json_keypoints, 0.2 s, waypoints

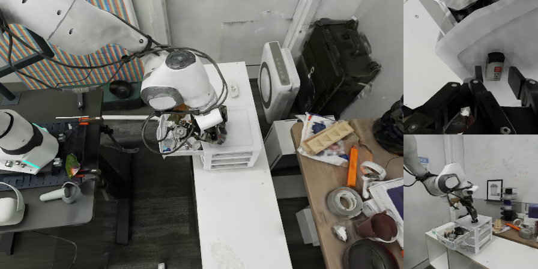R 679 -44 492, 32 -14 -94, 51 86 5, 38. Camera 593 -421 1263, 3 45 -89, 100 -6 0
{"arm": {"points": [640.4, -27.5, 604.0, 664.1, -69.0, 490.2, 693.5, -19.2, 492.9]}}

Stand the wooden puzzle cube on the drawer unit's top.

{"arm": {"points": [638.0, -27.7, 605.7, 661.5, -69.2, 491.8, 691.2, -19.6, 494.6]}}
